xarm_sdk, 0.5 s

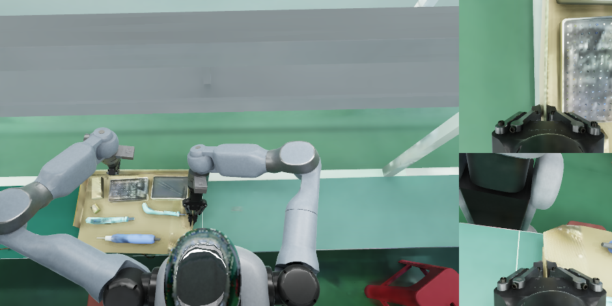R 220 104 64, -65 17 -74, -1 97 24, 6. L 440 423 60, -2 18 -98, -100 1 2, 8. Camera 19 -48 1285, 38 0 -92, -1 -100 -1
right.set_servo_cartesian([220.4, 104.2, 63.6, 162.1, -38.8, -167.8])
right.set_gripper_position(53)
left.set_servo_cartesian([439.8, 423.2, 59.6, 179.0, 10.3, -90.5])
left.set_gripper_position(69)

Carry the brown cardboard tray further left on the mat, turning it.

right.set_servo_cartesian([218.6, 103.6, 47.1, 162.4, -39.3, -166.5])
right.set_gripper_position(0)
left.set_servo_cartesian([428.4, 430.9, 45.3, 178.7, 10.5, -89.1])
left.set_gripper_position(0)
